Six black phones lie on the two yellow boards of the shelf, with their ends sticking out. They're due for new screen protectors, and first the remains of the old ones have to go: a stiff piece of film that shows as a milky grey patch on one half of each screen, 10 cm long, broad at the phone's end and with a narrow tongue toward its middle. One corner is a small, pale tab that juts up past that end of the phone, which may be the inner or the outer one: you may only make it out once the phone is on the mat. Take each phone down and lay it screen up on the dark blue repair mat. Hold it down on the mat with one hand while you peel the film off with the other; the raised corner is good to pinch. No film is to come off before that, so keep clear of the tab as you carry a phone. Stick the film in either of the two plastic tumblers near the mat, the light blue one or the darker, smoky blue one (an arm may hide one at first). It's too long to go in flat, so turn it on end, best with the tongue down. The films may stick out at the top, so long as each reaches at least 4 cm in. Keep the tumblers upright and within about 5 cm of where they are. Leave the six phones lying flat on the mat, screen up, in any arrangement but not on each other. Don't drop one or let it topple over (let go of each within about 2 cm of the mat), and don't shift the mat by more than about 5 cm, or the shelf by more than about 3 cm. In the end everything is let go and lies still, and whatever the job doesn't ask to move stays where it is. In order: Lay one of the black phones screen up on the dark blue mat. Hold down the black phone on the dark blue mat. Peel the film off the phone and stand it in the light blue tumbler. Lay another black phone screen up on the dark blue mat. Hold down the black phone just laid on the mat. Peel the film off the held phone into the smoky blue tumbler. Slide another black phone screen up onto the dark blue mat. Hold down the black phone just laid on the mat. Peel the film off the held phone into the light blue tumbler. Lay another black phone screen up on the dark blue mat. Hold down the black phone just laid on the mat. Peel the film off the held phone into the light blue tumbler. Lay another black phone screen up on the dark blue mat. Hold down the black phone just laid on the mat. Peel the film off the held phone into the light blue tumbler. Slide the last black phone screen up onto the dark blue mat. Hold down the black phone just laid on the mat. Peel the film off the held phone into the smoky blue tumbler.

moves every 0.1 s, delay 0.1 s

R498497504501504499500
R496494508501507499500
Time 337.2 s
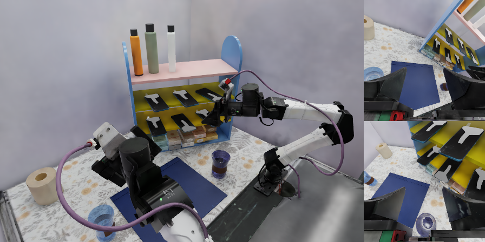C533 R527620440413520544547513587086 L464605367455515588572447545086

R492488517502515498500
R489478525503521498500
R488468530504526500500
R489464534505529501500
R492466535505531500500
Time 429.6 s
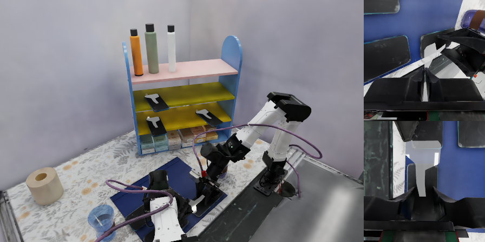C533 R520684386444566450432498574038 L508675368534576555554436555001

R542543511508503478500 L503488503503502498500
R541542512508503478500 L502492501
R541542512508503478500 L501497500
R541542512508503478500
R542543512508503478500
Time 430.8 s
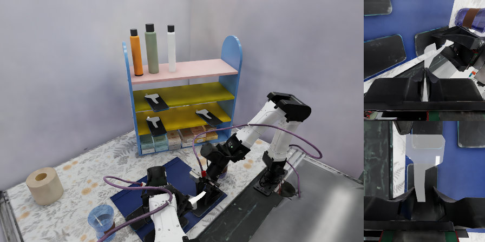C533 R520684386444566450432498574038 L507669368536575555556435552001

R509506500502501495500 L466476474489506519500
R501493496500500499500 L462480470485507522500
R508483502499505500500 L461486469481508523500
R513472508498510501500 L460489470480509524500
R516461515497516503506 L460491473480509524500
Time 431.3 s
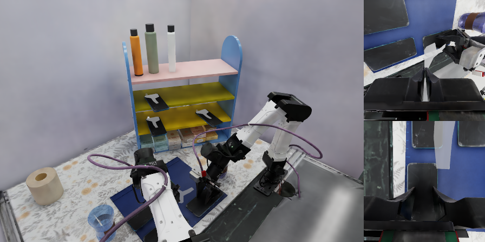C533 R521682387442566451434498575038 L493655365520586547572454553001

R518456519496520504506 L460490475481508523500
R516469517497518501505 L468494478484506519500
R516475521497520499509 L466492480484506519500
R515477524497523498509 L464490480484506521500
R513483521497520498506 L469491484487505517500
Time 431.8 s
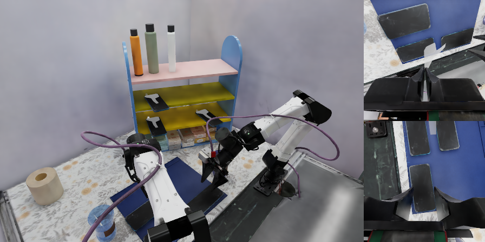C533 R525666392429558461449496586052 L481649362503594533584480550001

R511476523497521501511 L466489484486505519500
R510473525497523501511 L463487482485505520500
R510469530497527502517 L456481483483506523500
R508462532497529505510 L452479482483506525500
R506457534497530508513 L451479480482507526500
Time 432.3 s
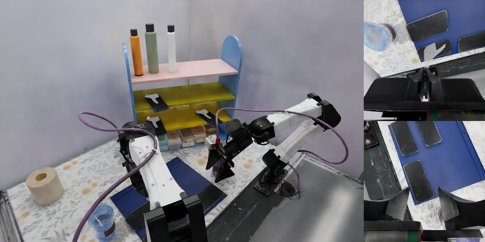C533 R530659399421556475468497595069 L470643361487596524589501545001

R506457536497530509507 L451478479481507527500
R507460538498530509509 L451477480481507527500
R508463540498530509505 L450475482481506527500
R509465544499531509505 L450475482481506527500
R511467547499531509500 L450474482481506528500
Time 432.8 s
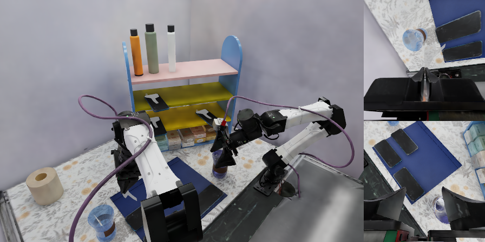C533 R532647410412548500498497600083 L454634358462592512588532534001

R512469550500531510500 L455480484482506526500
R513470551500531510500 L458484487484505526500
R514472552501530511500 L468493492489504521500
R514472552502530512500 L477502494491502517500
R511477538501522510500 L486503494494500512500
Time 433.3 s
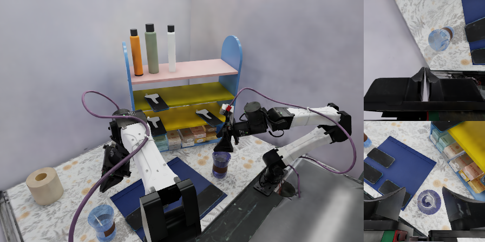C533 R537640428414538534535496594084 L441630355442581502580557517001

R510478538502521511500 L490498494497499510500
R510479540502521512500 L493495495499498509500
R508481536502519512500 L494495494499498508500
R508482538503519513500 L496497494499498507500
R508483540504519513500 L496498494499498506500
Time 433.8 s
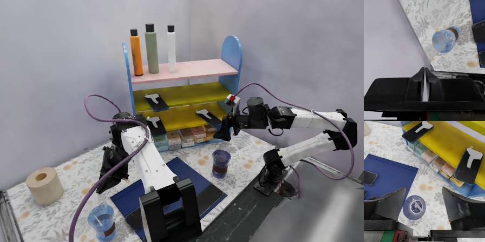C533 R541636440420531552554497584084 L439631355438579501578561516001

R507484537504517512500 L497497495499498505500
R508481540506517513500 L497497496499498504500
R507480540508517514500 L498498499
R507482537507515513500
R506484539508515511500
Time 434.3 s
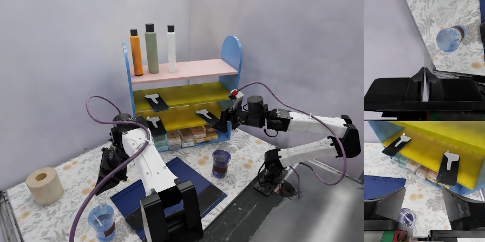C533 R544634455431521569571501570084 L438630353434575499574565517001

R505486541508515510500 L501502501
R504490541507514508500 L501502501
R500496542506513506500 L501502501
R496496542506511505500 L501501501
R494495535506508505500
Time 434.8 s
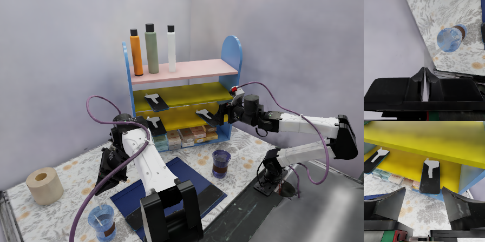C533 R547634471446514583584501554084 L438630353434575499574565516001

R489498532505506504500
R486497527504503504500
R487495521504502505500
R490496516504501504500
R492494511504500505500
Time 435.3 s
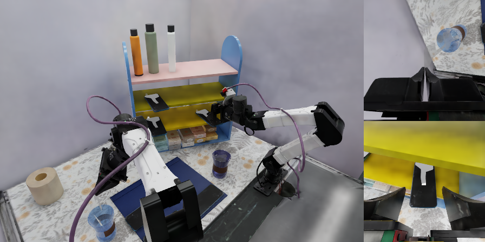C533 R544642483454517587588498547084 L438630353434575499574565517001

R493495509504500504500
R495499508503500503500
R496499505503500502500
R498500503
R498500502502500502500
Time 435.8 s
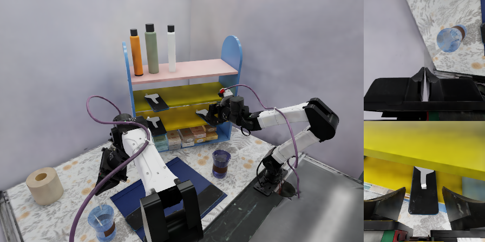C533 R542644486454516587588498547084 L438630353434575499574565517001

R499501501501500501500
R499503501
R500503501
hold
R500498501
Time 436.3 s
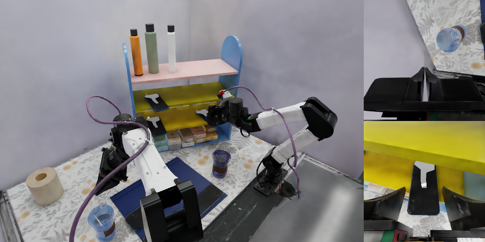C533 R542647486454518587588498547084 L438630353434575499574565517001

R499494501
R499494501
R499495501
R500497500
hold
